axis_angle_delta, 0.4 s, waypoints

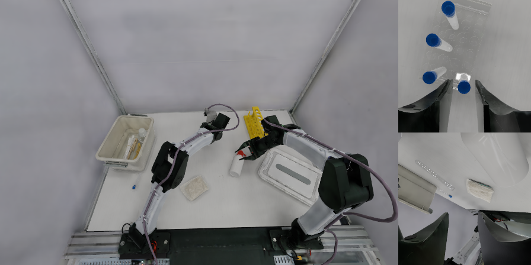R 330 -118 131, 14 56 -81, -81 -40 -42, 33. L 498 20 75, 74 14 -65, 17 -98 -1, 25. Camera -76 73 802, 63 0 -77, -2 -100 -2

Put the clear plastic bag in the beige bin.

right position: 0.0 0.0 0.0; rotation: 0.04 1.00 -0.01 0.1; gripper: 3.4
left position: -0.5 0.1 4.2; rotation: 0.32 0.58 -0.75 1.1; gripper: 2.6
